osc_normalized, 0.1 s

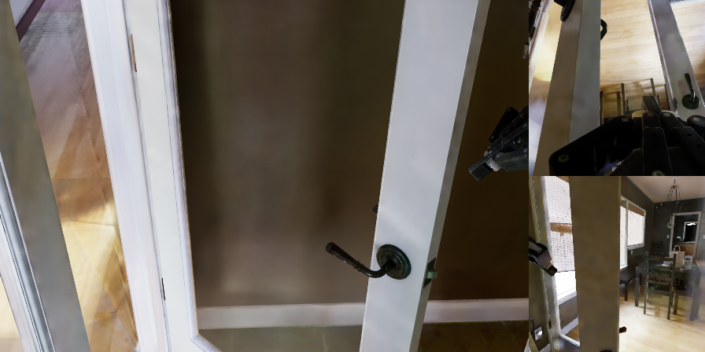R 115 -267 450, 60 11 -79, -14 99 4, 0. Camera 212 524 976, 21 -78 -59, -97 -26 0

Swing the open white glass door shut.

[-0.019, -0.105, -0.006, 0.001, -0.019, -0.001, 1.00]
